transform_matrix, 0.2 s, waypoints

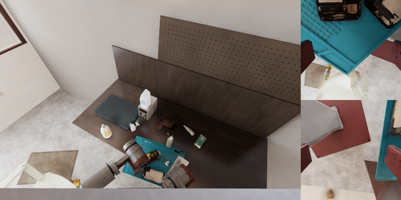R 159 -76 59, -1 0 -100, 94 -34 -1, 84. L 319 81 73, 2 0 -100, -92 -38 -1, 84. Base. Camera 62 -1 981, 64 -1 -76, 0 -100 1
right matrix: 0.344 0.939 -0.007 0.159 0.939 -0.344 0.003 -0.076 0.000 -0.008 -1.000 0.059; gripper: 0.084
left matrix: 0.382 -0.924 0.017 0.319 -0.924 -0.382 -0.003 0.081 0.009 -0.014 -1.000 0.073; gripper: 0.084
base: 0.000 0.000 0.000

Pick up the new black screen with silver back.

left matrix: 0.383 -0.924 0.018 0.319 -0.924 -0.383 -0.003 0.081 0.009 -0.015 -1.000 0.073
base: 0.010 0.000 0.005
